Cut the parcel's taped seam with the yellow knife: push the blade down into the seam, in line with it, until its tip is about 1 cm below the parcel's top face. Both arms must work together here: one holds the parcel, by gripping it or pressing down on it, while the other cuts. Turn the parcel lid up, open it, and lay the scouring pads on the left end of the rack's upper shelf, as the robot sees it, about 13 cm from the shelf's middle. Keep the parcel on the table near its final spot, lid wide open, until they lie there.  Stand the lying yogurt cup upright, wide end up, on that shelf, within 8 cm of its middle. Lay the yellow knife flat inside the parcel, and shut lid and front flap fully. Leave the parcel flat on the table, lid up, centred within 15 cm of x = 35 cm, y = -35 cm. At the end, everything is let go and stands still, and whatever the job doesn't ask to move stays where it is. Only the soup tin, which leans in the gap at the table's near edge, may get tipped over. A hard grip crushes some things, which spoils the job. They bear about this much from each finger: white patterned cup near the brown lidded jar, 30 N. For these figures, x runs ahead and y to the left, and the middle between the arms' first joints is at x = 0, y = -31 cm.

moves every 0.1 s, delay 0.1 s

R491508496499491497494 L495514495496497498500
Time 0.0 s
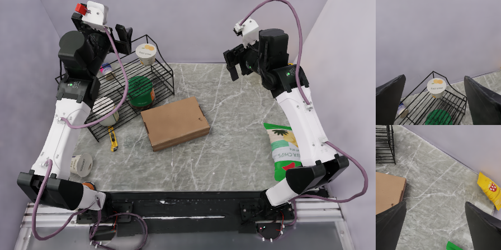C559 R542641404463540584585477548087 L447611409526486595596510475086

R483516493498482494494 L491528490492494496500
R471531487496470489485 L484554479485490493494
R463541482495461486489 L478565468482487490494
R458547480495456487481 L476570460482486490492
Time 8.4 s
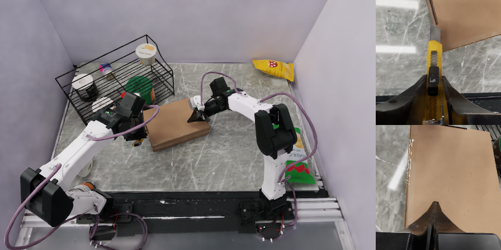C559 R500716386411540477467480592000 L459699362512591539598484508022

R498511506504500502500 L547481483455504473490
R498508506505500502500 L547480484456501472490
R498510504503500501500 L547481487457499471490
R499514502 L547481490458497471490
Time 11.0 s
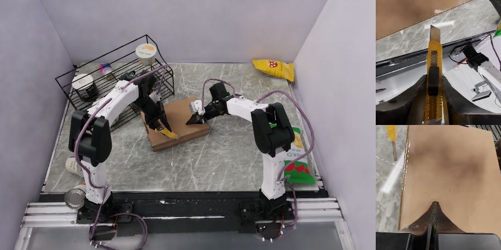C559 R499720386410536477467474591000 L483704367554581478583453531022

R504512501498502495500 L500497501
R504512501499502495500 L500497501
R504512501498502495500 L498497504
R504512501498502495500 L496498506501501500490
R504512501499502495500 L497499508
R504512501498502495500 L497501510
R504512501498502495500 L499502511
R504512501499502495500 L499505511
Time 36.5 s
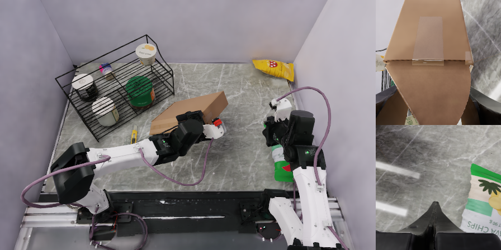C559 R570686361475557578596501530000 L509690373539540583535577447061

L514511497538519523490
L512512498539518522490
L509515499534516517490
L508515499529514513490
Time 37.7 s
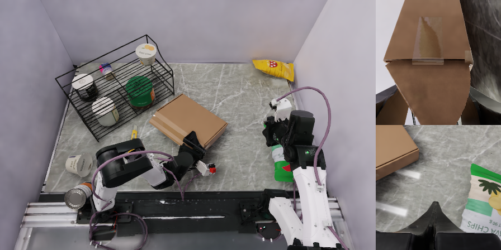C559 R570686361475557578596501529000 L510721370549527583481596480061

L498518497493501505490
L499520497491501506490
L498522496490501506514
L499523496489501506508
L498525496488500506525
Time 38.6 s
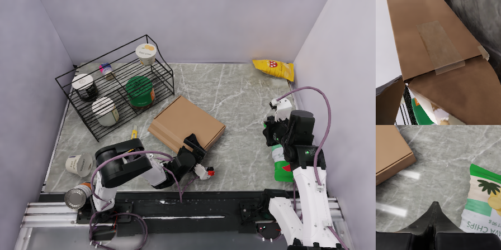C559 R570686361475557578596501529000 L509729368547540579472591471084

L491495485497499498500
L490494484
L490492484
L492492490
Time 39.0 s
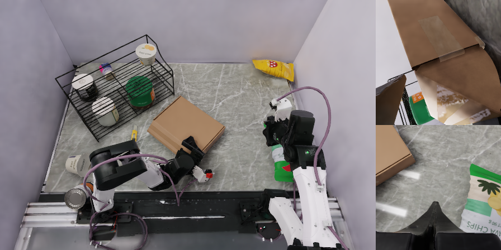C559 R570686361475557578596501529000 L506729364547543577472590468085

L495492494
L498492499500498497500
L498492500501498497500
L499492500501498497500
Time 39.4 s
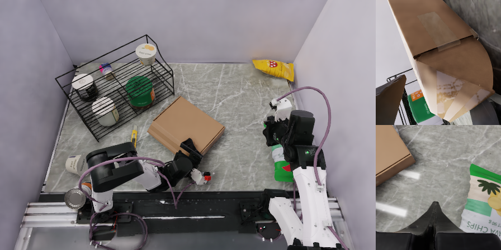C559 R570686361475557578596501529000 L505729362547543577471590467085

L499492500501498497500
L499492500501498497500
L500493500
L500496500
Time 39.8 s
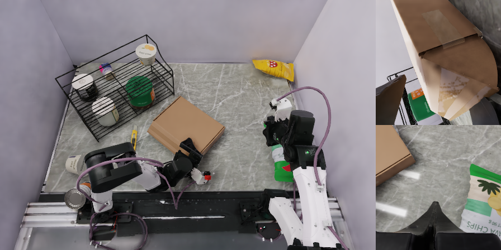C559 R570686361475557578596501529000 L505728362547542578473590467085

hold
hold
hold
L498497493502505500500
L496495486503510501500
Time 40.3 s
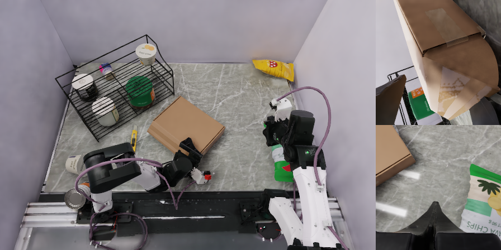C559 R570686361475557578596501529000 L504727362546542578474591467085

L493485486506508500500
L496474490508506497500
L499469494506504499500
L496472495502503504500
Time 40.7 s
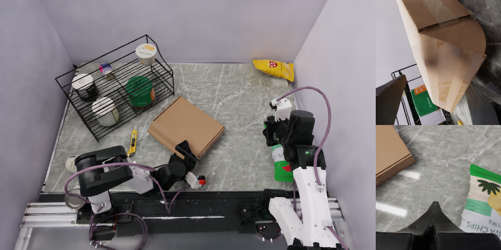C559 R570686361475557578596501529000 L501725358550540577472591471085

L496467498500502507500
L498465500498502509500
L507456508499502509500
L515448514499502507500
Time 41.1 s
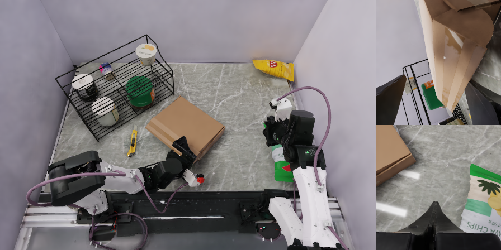C559 R570686361475557578596501529000 L499712357551538577473592472085

L524444524499503505500
L529444532499503504500
L535451541499503504500
L541460545498504505500
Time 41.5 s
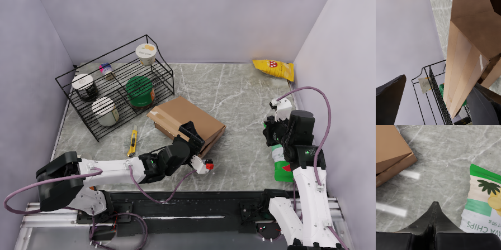C559 R570686361475557578596501529000 L506692364551536578475593473085

L545476549496505508500
L546485550495505509500
L546492551493505510500
L546495551492504511500
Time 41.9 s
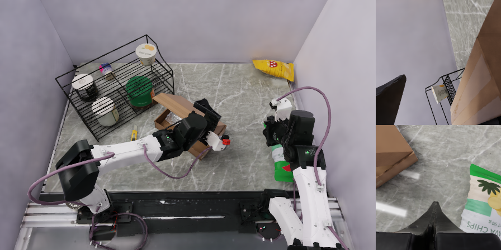C559 R570686361475557578596501529000 L519680379550538578474592472085

L546503551491504511500
L544510551491504511500
L540521547491504511500
L538529545491504511500
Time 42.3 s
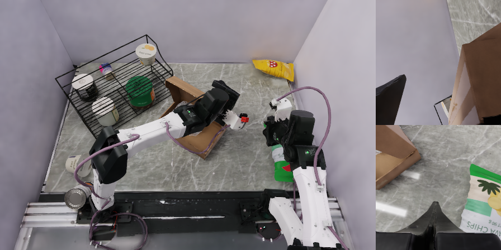C559 R570686361475557578596501529000 L534675395549543576471590467085

L533534540492504510500
L530536537492504509500
L522529529494503507500
L518520524496503504500
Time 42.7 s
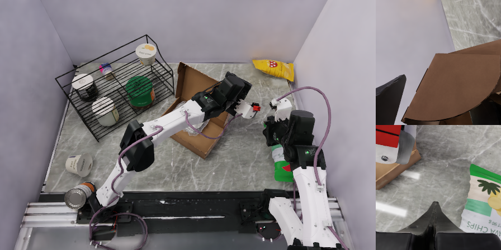C559 R570686361475557578596501529000 L545681408547550573467587463085

L505513512497504502500
L495507505496506500500
L475514493491508503500
L459513485486510503500
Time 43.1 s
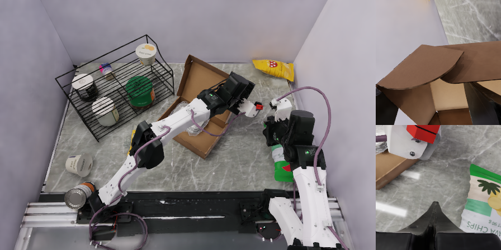C559 R570686361475557578596501529000 L548688410546555570463583459085

L441505475483511503500
L430505468479512504500
L424519464476512508500
L422533461473512511500
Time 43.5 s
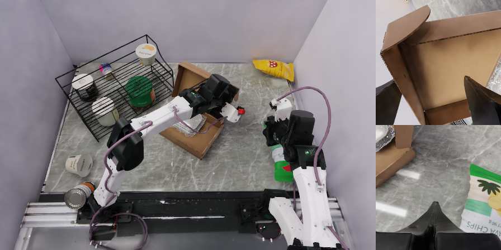C559 R570686361475557578596501529000 L534689403549564559458577452086

L421544457471512514500
L418554453469512516500
L427555461472508516500
L435556469475504517500
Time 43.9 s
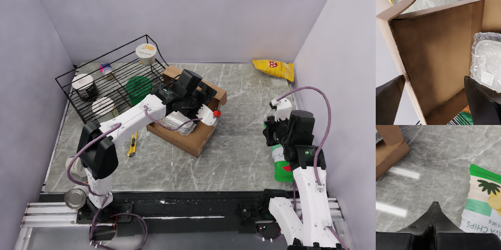C559 R570686361475557578596501529000 L513686393555571543452570447086

L452556478478500516500
L464554483480499515500
L470553485481498515500
L471553486482498515500
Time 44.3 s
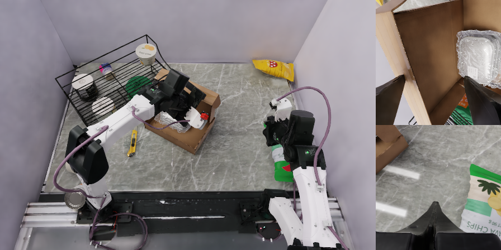C559 R570686361475557578596501529000 L506686390556574538448567446086

L471553486482498515500
L471553486482497515500
L472552486482497514500
L475546488483497513500
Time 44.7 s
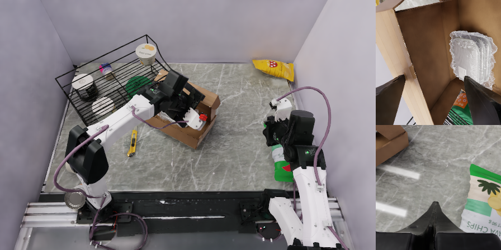C559 R570686361475557578596501529000 L503690388553578534446562443086

L486527493490498508500
L501499496
L500500500500500500500
hold
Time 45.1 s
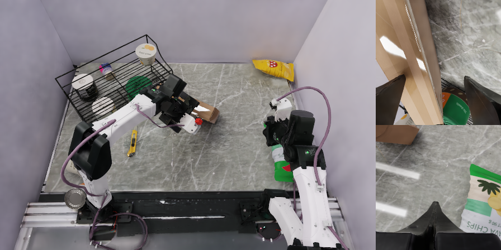C559 R570686361475557578596501529000 L497701387544586528442550435086

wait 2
L504497505505498496500
L509492512511495492500
L513489515517493486490
L516485518522490483490
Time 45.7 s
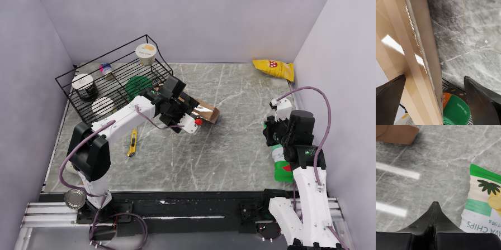C559 R570686361475557578596501529000 L498701388546583531445554437085

L516483518524488482481
L515481517525487481487
L514481515523488482480
L511482512521490483488
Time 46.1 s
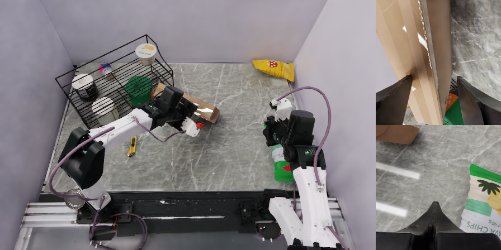C559 R570686361475557578596501529000 L500701391552569550458572445064

L509484509517491486484
L507487505514493488491
L504493501509495492489
L502500496505496495494
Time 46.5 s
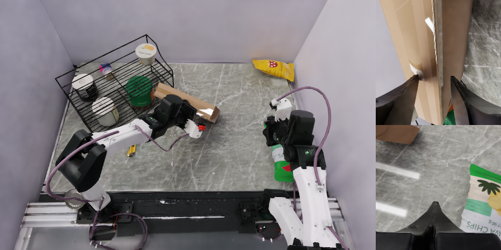C559 R570686361475557578596501529000 L502700393555555563469583454047

L502500496502497497500
L501501495
L501500496499499499511
L501499497498499500511
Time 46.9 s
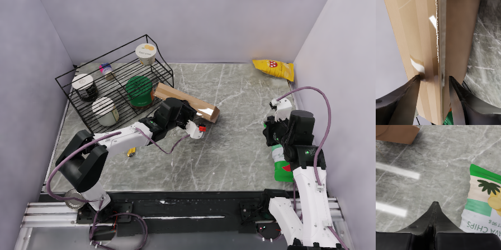C559 R570686361475557578596501529000 L502700394555551566472586457044

L502496498498499500522
L504490500499499500514
L505492500495498502522
L507492500493496504513
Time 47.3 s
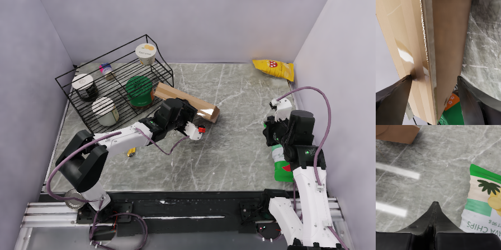C559 R570686361475557578596501529000 L501702393553555564470583453069

L510495498490495507515
L512497495489494509507
L516499492489494509505
L518501489491494508500
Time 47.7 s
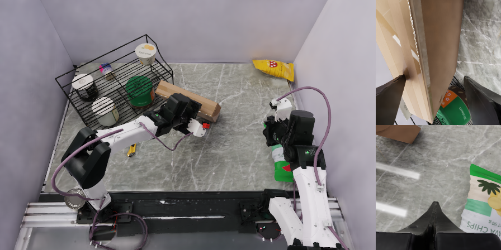C559 R570686361475557578596501529000 L502702394545565562466576445086

L520504487493496506500
L524506484495498503500
L526508482496501501500
L528509479497503499500
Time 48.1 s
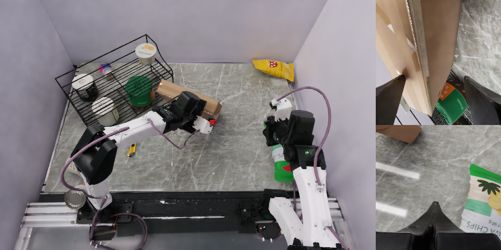C559 R570686361475557578596501529000 L503702394534569564467572440086

L529511479496506499500
L529513478494508499500
L529512480493510498500
L529511480492510498500
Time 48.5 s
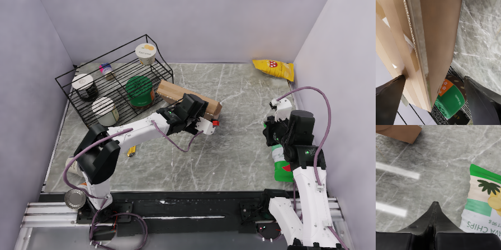C559 R570686361475557578596501529000 L503702394528568567468573439086

L528511480492511497500
L528512479492511498500
L527512479492511498500
L527512479493511498500
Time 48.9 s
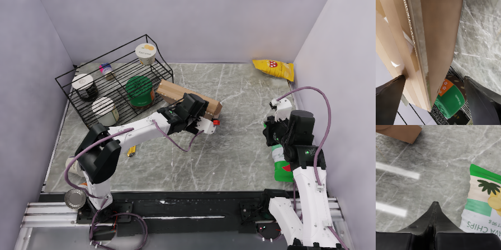C559 R570686361475557578596501529000 L504702394528568567468573439086

L526511480493511497500
L523511482493511497500
L522511482493511497500
L521511483493510497500
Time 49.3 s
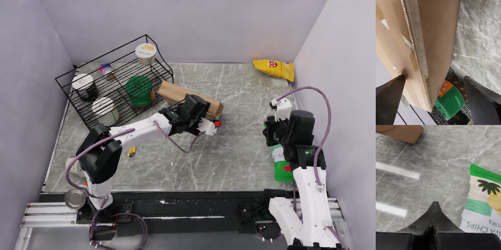C559 R570686361475557578596501529000 L506703393529569567468573439087

L518510486493509498500
L513509490494507498500
L508507494495505498500
L505505496496504498500
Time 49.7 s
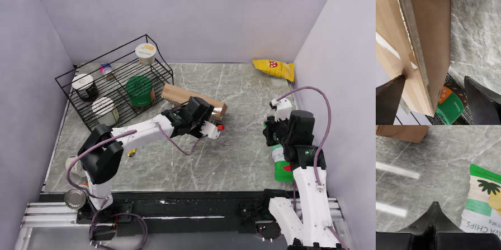C559 R570686361475557578596501529000 L510703390533570563465571439087

L505505497496504498500
L505506497496504498500
L505505497496504498500
L505506497496504498500
L505505497496504498500
L505506497496504498500
L505505497496504498500
L505505497496504498500
L505505496496504498500
L504502498498500495500
L502500499499496492500
L503498497503498489500
L504496496507501488500
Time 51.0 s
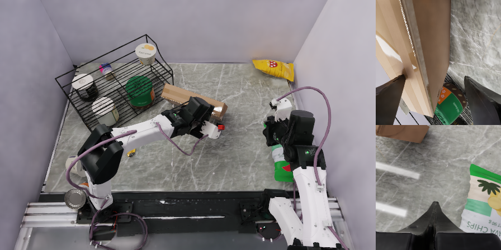C559 R570686361475557578596501529000 L510704390534569564467572439087

L501496495509503488500
L499495495510503489500
L499493499510503490500
L497489503510502490500
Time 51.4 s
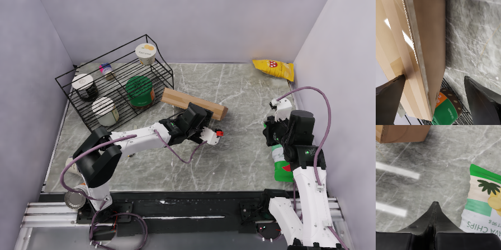C559 R570686361475557578596501529000 L511709385540566564469575441087

L499464513520500484500
L504437522532498476500
L503427522539496473500
L501418520543495472500
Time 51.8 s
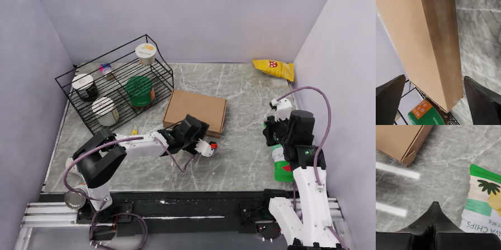C559 R570686361475557578596501529000 L508720379543567560466574442086

L501415520541494472500
L498418520538493474500
L495428520530492479500
L492440518522491484500
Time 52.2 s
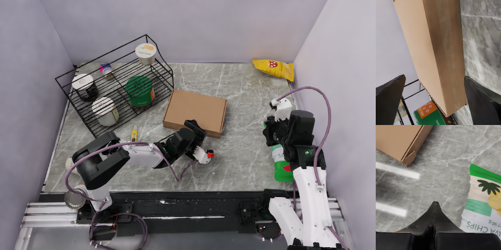C559 R570686361475557578596501529000 L509720378552551569471586458086

L492444519518491486500
L492445519517491487500
L493445519516491487500
L493445520516491487500
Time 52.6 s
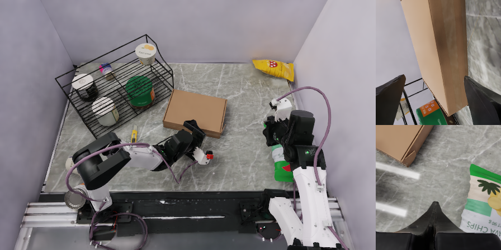C559 R570686361475557578596501529000 L509719377553547571472588461086

L493445519516491487500
L493445519516491487500
L494447518515492488500
L496452515513494488500
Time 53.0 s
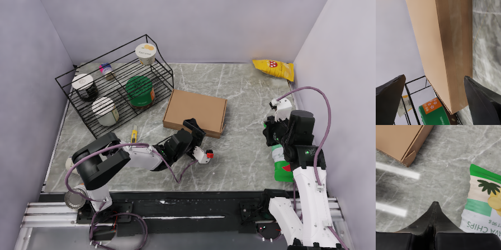C559 R570686361475557578596501529000 L508716379552544574475590464086

L498463511510495490500
L499477509507497493500
L499490507503498496500
L500496504
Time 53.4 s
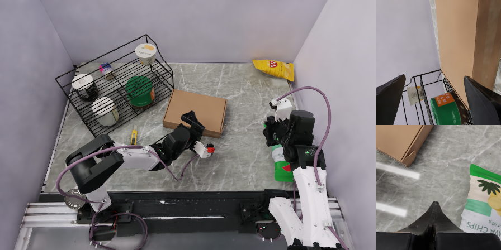C559 R570686361475557578596501529000 L508706381552532579483595473086

L501500502
L502501500
L503502499
L503502499
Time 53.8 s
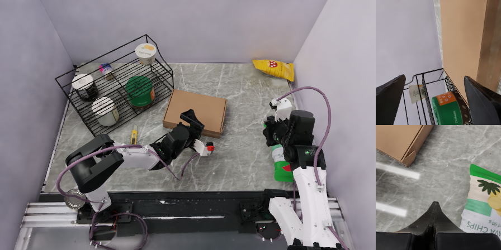C559 R570686361475557578596501529000 L507705382551530580485595474086

L502502500
L502502500
L502502500
L502502500
L502502500
L502502500
R497501514498504501500 L491514501490507508500
R493501529496507502500 L480526501481513516500
R484506552490510504500 L470522504477516519500
R480508571486513504500 L468510503479516518500
R479511580485514503500 L476489506486515512500
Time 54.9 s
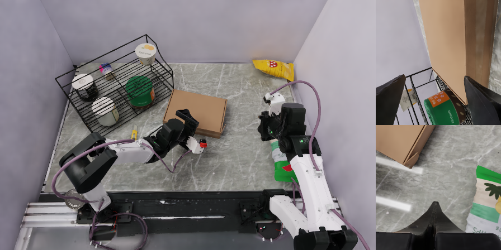C559 R567689365475562574596504528000 L502710385551545573475589462086

R480514580485515501500 L483479510491513509500
R481517574485514499500 L490486505494510506500
R481516571486514498500 L495494498496508505500
R482523565484513496500 L500502489497507504500
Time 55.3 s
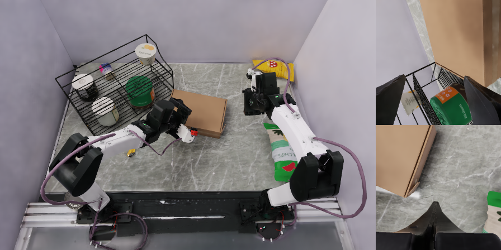C559 R557697393482578560598510516000 L494704392553556564466583456086

R483531557481512494500 L501503489498505503500
R486533549481511493500 L501499492499504502500
R488532542482509492500 L501497493500504501500
R492529532484508492500 L501497494500503501500
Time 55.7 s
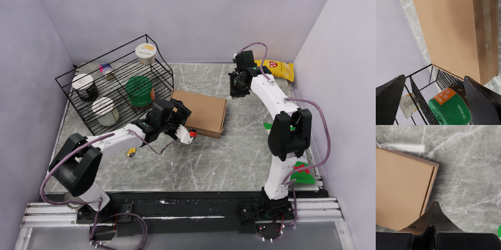C559 R549706417489586550599509506000 L494706390553559561463581454086

R494526524485507492500 L501496496
R496522517487506493500 L501499497
R497519514489505494500 L500502499
R497522516496504496500 L500502500
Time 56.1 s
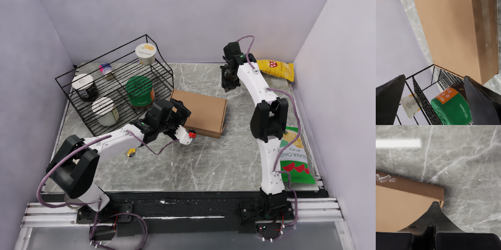C559 R545713430495590543600505501000 L494704389554559560461581456086

R497526519502503498500
R499534511502503498500
R499538511503502499500
R501531495500505499500
